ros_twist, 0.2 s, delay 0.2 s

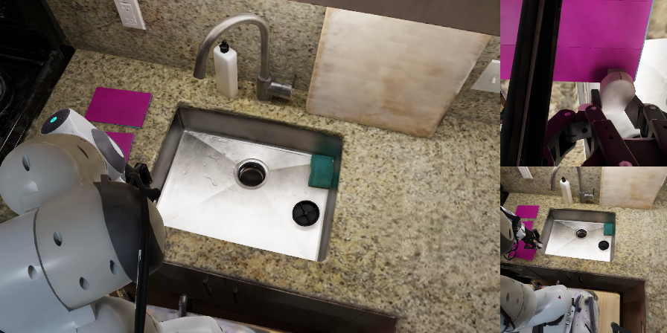R 366 148 41, -7 -33 -94, 98 -21 0, 26. Camera -3 -165 1023, 46 5 -89, 12 -99 0

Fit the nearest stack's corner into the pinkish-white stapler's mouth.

twist: {linear: {x: 0.018, y: 0.062, z: -0.006}, angular: {x: 0.02, y: 0.01, z: 0.15}}
gripper: {position: 0.000}
